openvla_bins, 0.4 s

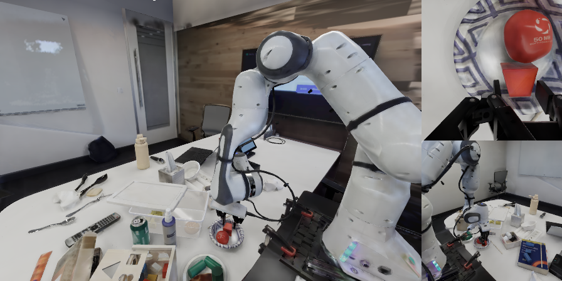R 83 374 757, -3 94 33, -92 -16 36, 46. Camera 654, 3 -94 -34

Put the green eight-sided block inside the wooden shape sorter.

133 115 118 126 127 126 132
